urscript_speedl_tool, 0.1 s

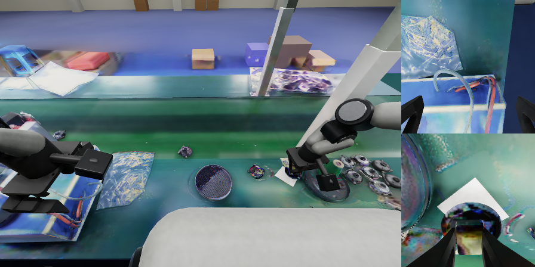R 323 476 282, 0 100 5, -99 1 -15, 23. L -266 312 144, 1 100 -1, -2 -1 -100, 89. Base. Camera 528, -1 72 69, 100 1 0

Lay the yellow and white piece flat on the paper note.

speedl(in_tool([0.003, 0.002, 0.019, 0.00, 0.03, 0.01]), a=5) # right
rq_move(255) # right
speedl(in_tool([0.000, 0.000, 0.000, 0.00, 0.00, 0.00]), a=5) # left
rq_move(3) # left
set_base([0.000, 0.000, 0.00])
